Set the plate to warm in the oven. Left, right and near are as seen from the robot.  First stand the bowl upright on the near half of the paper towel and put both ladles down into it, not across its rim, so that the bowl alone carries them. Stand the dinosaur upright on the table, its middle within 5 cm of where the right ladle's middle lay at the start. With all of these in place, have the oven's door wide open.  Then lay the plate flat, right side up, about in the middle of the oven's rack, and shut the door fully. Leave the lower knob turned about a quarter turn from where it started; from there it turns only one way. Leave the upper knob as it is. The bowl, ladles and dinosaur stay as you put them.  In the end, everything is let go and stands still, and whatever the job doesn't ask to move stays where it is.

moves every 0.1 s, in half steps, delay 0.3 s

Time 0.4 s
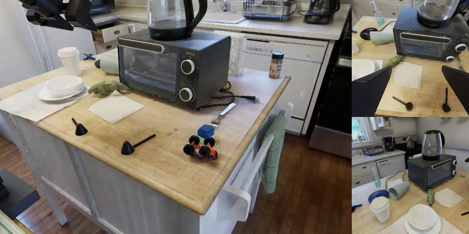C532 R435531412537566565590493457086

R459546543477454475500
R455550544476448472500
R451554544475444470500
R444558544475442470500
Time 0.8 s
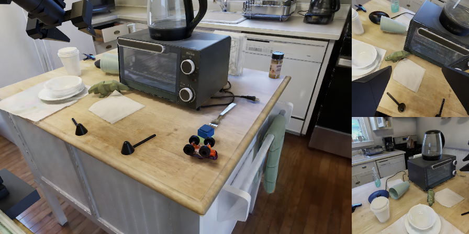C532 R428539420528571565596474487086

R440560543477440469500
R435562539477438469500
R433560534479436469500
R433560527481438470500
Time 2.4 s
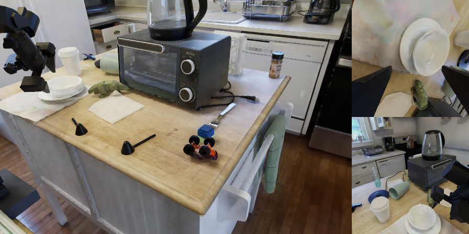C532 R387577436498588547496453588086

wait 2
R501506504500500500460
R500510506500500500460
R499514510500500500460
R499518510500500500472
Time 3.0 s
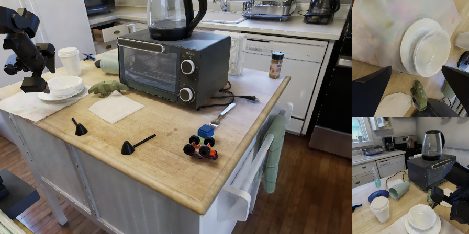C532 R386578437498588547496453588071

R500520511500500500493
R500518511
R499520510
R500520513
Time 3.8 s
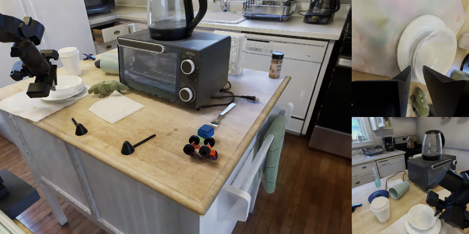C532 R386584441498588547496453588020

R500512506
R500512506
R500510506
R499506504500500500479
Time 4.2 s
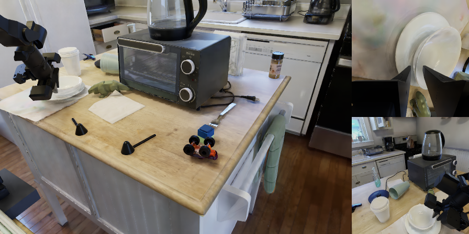C532 R386588442498588547496453588020

R501502503500500500479
R500500500500500500493
hold
hold
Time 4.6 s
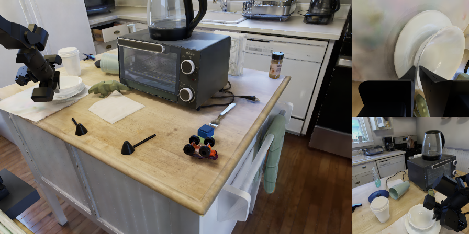C532 R386589443498588547496453588004

hold
R500494500
R502488501
R500478500
R500474500
R499472502
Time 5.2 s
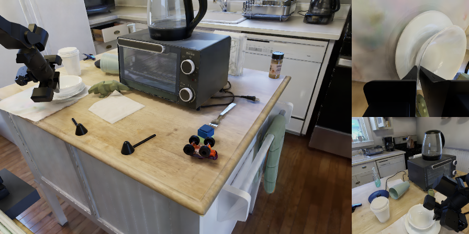C532 R386589443498588547496453588001

R499472502
R500478500
R499480502
R499490502
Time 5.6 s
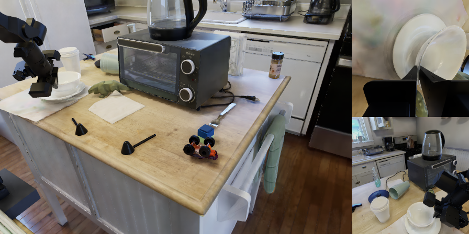C532 R386584443498588547496453588001

R499494502
hold
hold
hold
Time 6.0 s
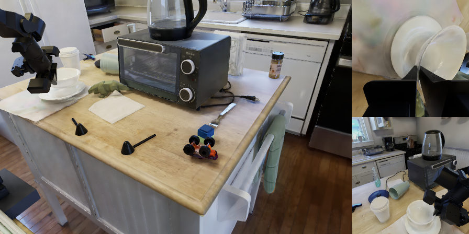C532 R386582443498588547496453588001

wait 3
R475500498500494500499
R416502492500480500499
R352500480500462500499
R318500462500452500499
R335500450500454500499
R389502459498470499499
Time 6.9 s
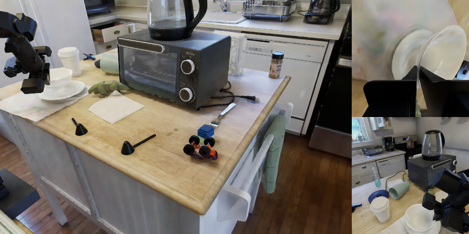C532 R371581442492588547484453587001

R456502480498488499499
R492500497
hold
hold
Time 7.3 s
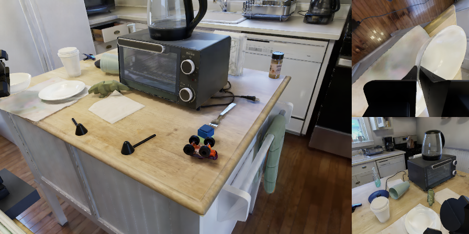C532 R347581434481588543465453581001

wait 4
R499506502
R500512500
R498520499
R500524500
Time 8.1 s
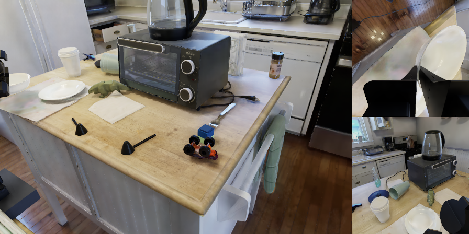C532 R347581434482588543465453581001

R500526500
R500526500
R500520500
R500514500
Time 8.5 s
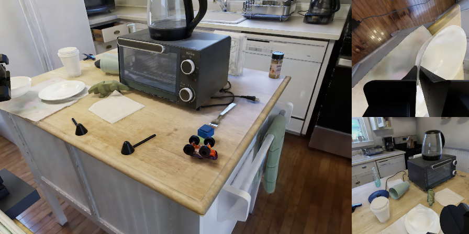C532 R347585434482588543465453581001

R500512500
R499510502
R499506502500500500523
R500502500500500500523
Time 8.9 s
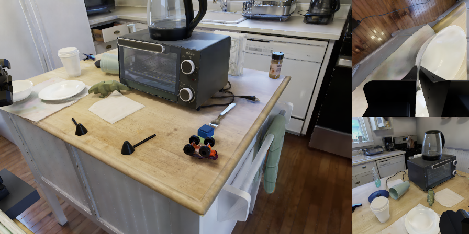C532 R347589434482588543465453581001

R500500500500500500518
hold
hold
hold
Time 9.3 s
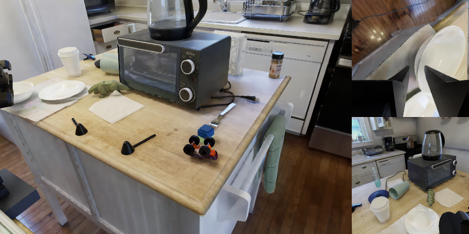C532 R347590435481588543465453581026

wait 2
R501496496
R502490494
R503484491
R503480491
R505476491
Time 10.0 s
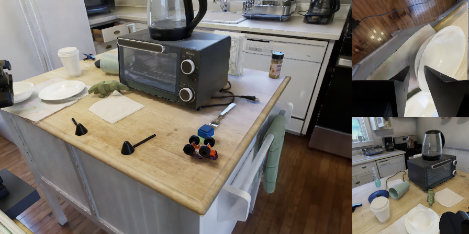C532 R347589434482588543465453581024

R505476493
R501476496
R500474500
R500474500
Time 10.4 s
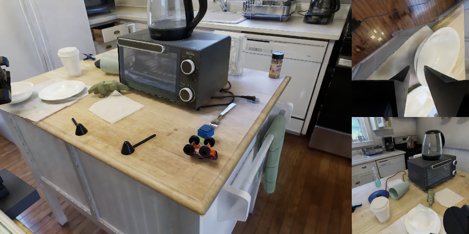C532 R348585432482588543465453581024

R500474500
R500480500
R500482500
R500490500
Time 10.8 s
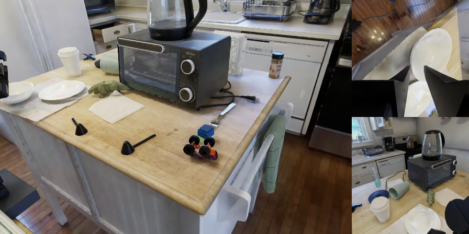C532 R348581432482588543465453581024

hold
hold
hold
R513504500498506499500
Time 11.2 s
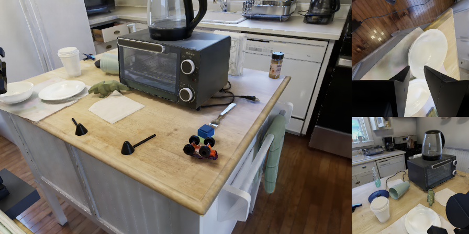C532 R348578432482588543465453581024

R549510500493518502500
R596518493484538503500
R637526485475556504500
R660528467471568505500
R674530447468578506500
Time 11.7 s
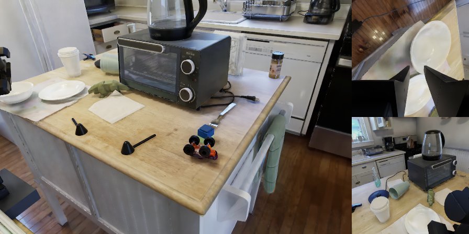C532 R358580432487590541475457587024

R670528426467582510500
R660526408466586511500
R638520398469582510500
R611514397473576510500
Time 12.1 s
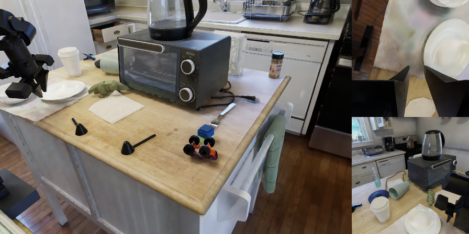C532 R391585422500597523526477594024

R581510408478564509500
R556506426482548509500
R530502456490530505500
R511500481495512502500
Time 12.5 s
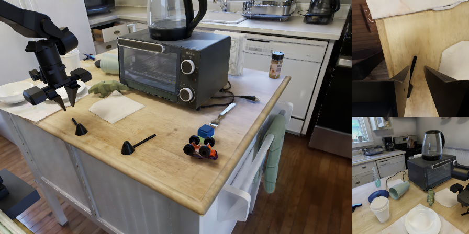C532 R412588405501600505568495573024

R501500496
hold
hold
hold
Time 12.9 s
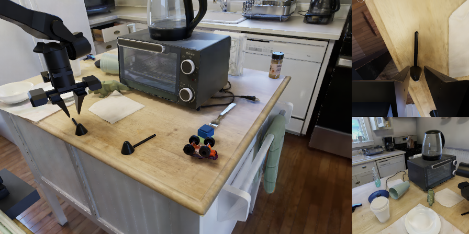C532 R418588397499600498580502560024

R500506500
R500510500
R500518500
R502522501
R502524501
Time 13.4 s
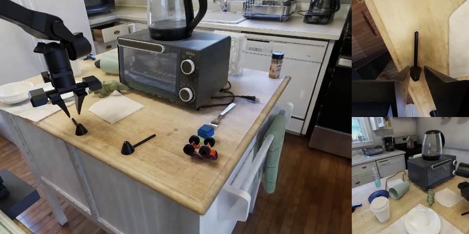C532 R418589397499600498580502560024

R500524500501502498500
R500524500
R500524500
R502520501
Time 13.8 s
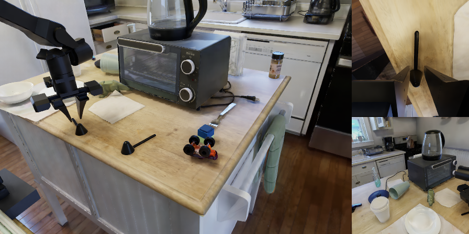C532 R418593397499600498580502560024

R500516500
R500512500
R500512500
R500508500500500500476
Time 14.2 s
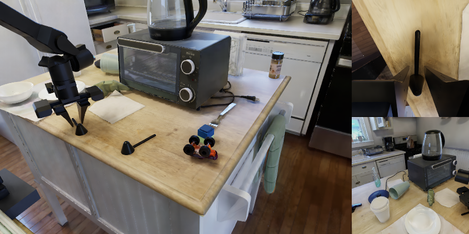C532 R418597397500600499580501559024

R500504500500500500476
R498500499500500500490
R500500500500500500495
R500502500500500500495
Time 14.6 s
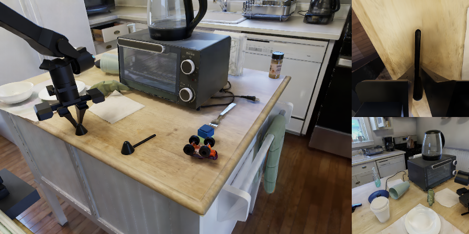C532 R418599397500600499580501559005

R500502500500500500495
R498494499
R500486500
R500478500
R500472500
R500472500
R501470503
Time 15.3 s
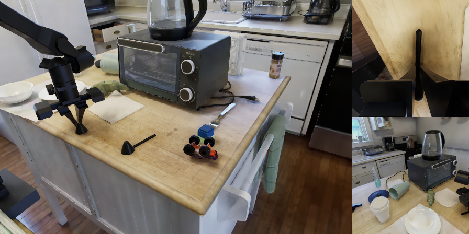C532 R418597397499600498580501559005

R501476503
R501480503
R500488500
R500494500
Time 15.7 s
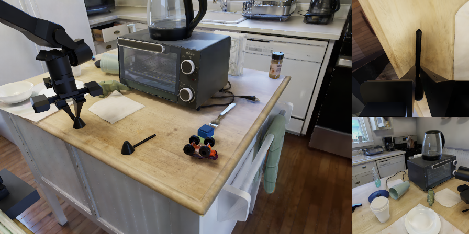C532 R418591397499600499580501559005

hold
hold
hold
R499498510
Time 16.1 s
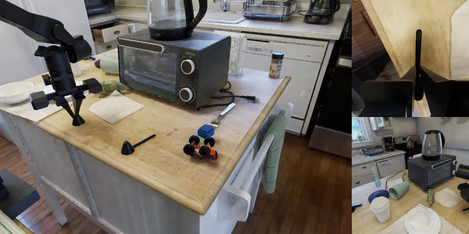C532 R418590397500600499580501559005

R489494530504502499495
R478486558510504497495
R459480585513506498495
R437478605515508499495
R416474619519510500495
R391470623520512503495
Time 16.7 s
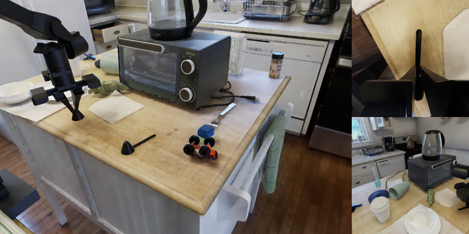C532 R414588407501600504582497558005

R366468620523512506495
R344468612524512511495
R331472595521510514495
R325472576519510517495
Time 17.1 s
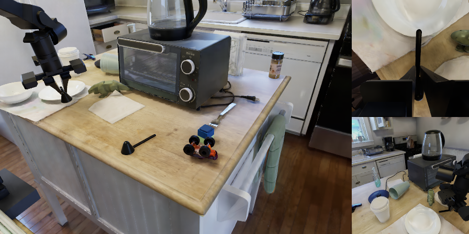C532 R396584428501599515585491551005

R326474555517508519495
R339478536512508519495
R364482520509506518495
R397486510505504515495
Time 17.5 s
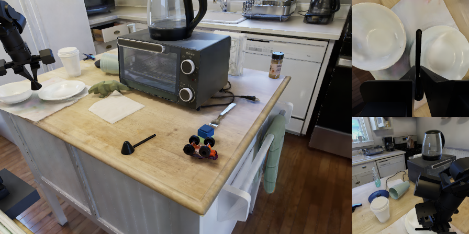C532 R358578447493595530590493543005

R437490503503502510495
R476496502
R496500501
hold
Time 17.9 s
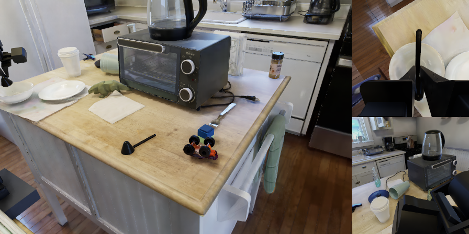C532 R338576450486593535591499540005

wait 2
R499508502
R497514501
R498522499
R500528500
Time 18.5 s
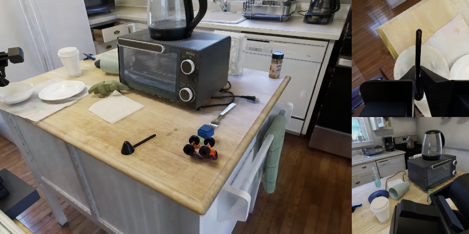C532 R336576450485593535592500540005

R497530501
R497528501
R497528501
R498528499
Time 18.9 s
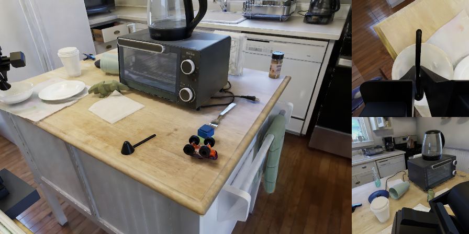C532 R336581450485593535592500540005

R498528499
R500528500
R500526500
R502520501
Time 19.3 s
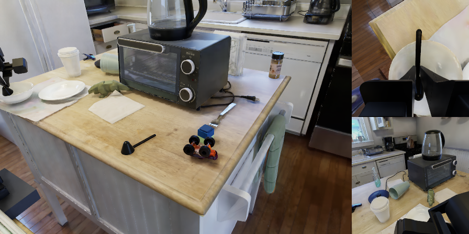C532 R335586450485593535592500540005

R499514502
R500514500
R502508501500500500515
R502502501500500500515
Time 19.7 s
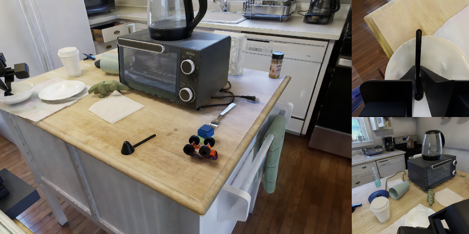C532 R335590450485593535592500540005

R500500500500500500513
hold
hold
hold
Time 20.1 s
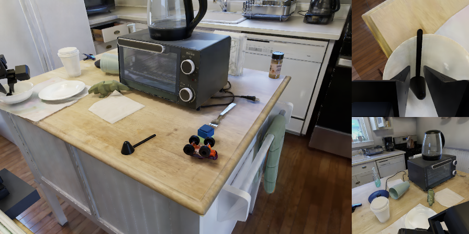C532 R335592450485593535592500540021

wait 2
R500494500
R500490500
R500482500
R500476500
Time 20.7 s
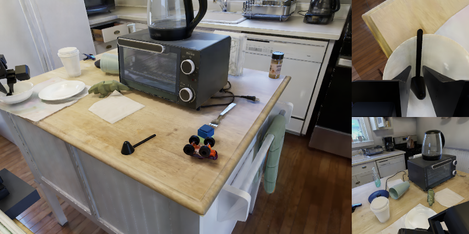C532 R335591450485593534592500540019

R500472500
R500472500
R500474500
R500472500
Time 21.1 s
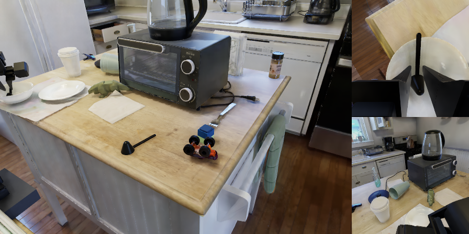C532 R335588450485593534592500540019

R500474500
R500474500
R500478500
R500482500
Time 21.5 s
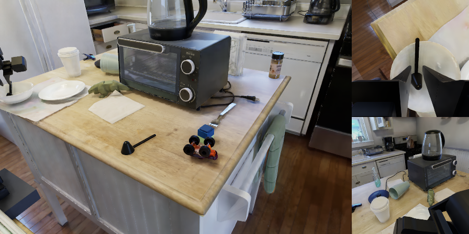C532 R335583450485593534592500540019

R500490500
hold
hold
hold
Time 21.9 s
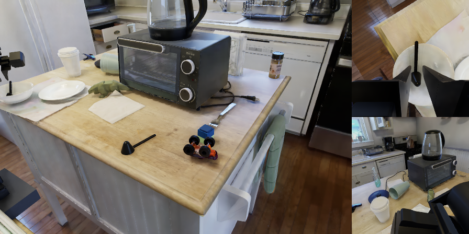C532 R335579450485593535592500540019

R508500503
R530502506500504500500
R565506514497512497500
R598508517495518496500
R627508517493524495500
R652512509491528495500
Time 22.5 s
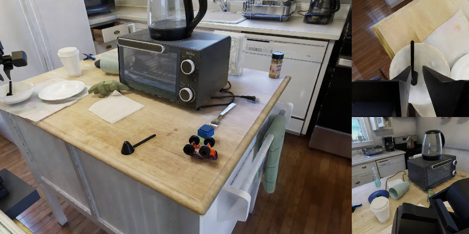C532 R341579451486593534593500537019

R672512499491532495500
R687516485489534496500
R700514469487536495500
R703516448486540497500
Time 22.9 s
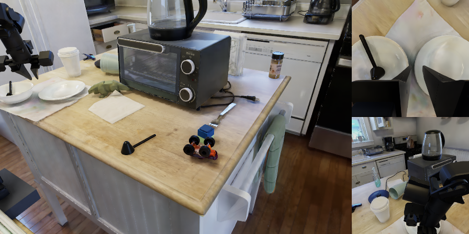C532 R366581453494595532598499521019

R700516426485542499500
R694514407485542501500
R683514389484542503500
R665514374486542504500
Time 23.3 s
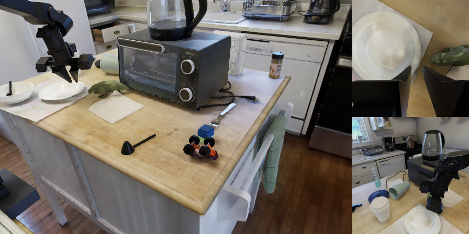C532 R411584444505597522600497491019

R644514362487542506500
R623512357489540507500
R601510357489538507500
R582510363491536507500
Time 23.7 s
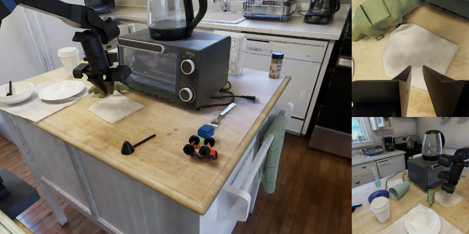C532 R445586420507599511593497462019

R562508371493532508500
R546508381493528508500
R531506399495524509500
R520506420495520507500
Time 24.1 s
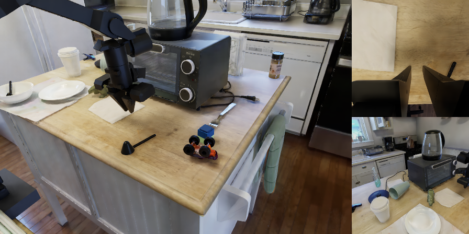C532 R462588392504600503580499440019

R512502443499514504500
R505502468499508502500
R502500488
hold
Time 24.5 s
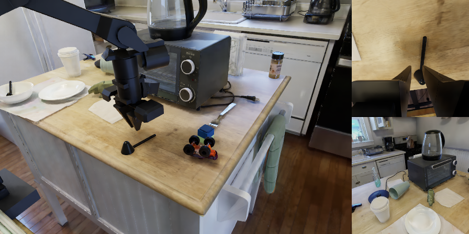C532 R467588376499600500571501430019

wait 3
R501508498
R503514497
R503522497
R505526498
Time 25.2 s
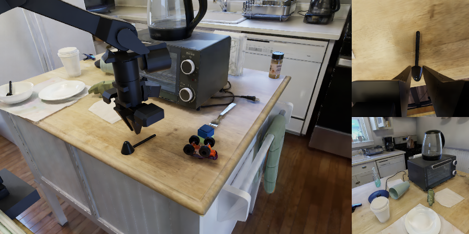C532 R467589374499600500570501428019

R504530499
R503528499
R500518500
R500514500
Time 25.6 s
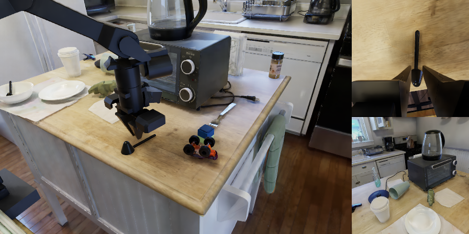C532 R468594373499600500570501428019

R500516500
R500518500
R500514500
R500508500500502500480
